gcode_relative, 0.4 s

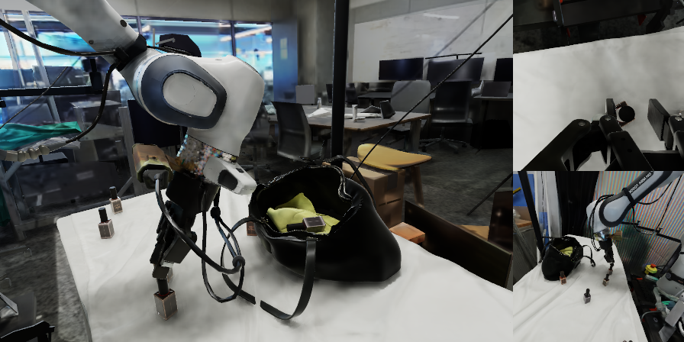R 406 -22 100, -49 9 -87, 17 99 1, 37. Camera 317 -473 397, 51 80 -32, 83 -55 -4

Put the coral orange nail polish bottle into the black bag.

G91 G1 X0.8 Y0.6 Z-13.4 A0.0 B0.0 C0.0 S37.2
